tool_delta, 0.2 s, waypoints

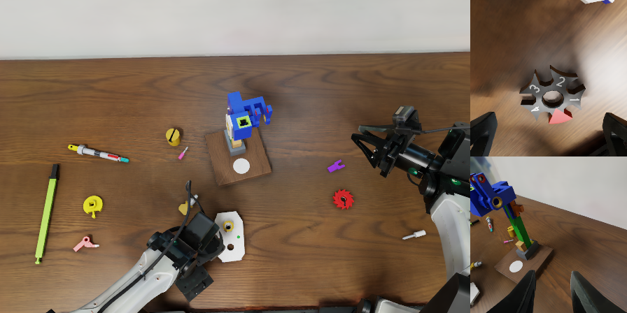R 268 690 332, -76 24 61, 65 21 73, 29. L -112 897 71, -2 100 -2, 63 -1 -77, 84. Camera 932, 0 93 38, 100 0 0

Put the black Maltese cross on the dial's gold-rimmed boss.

R500500500500500500501 L504501508501502502501
